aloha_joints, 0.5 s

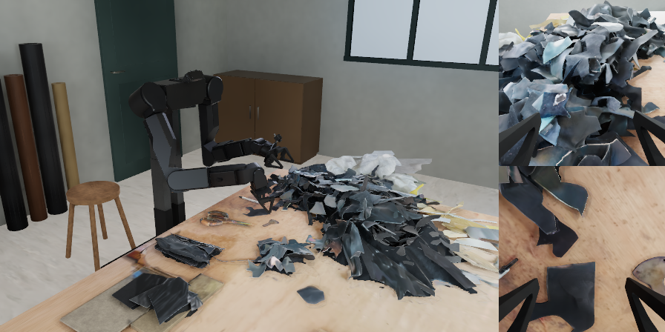R joints -32 5 33 -72 -23 21 83, 483 -29 33, 17 19 -97, 77 -64 0, 92. L joints -3 -6 1 112 6 1 -42, 443 222 143, 93 -2 -37, -2 -100 1, 99. Camera 1361 -1484 835, -52 78 -34, 83 55 0
[-0.044, -0.097, 0.017, 1.958, 0.106, 0.015, -0.725, 0.99, -0.566, 0.082, 0.576, -1.256, -0.409, 0.361, 1.453, 0.92]

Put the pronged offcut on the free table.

[-0.044, -0.097, 0.017, 1.958, 0.106, 0.015, -0.725, 0.99, -0.543, 0.115, 0.662, -1.277, -0.430, 0.291, 1.412, 0.91]
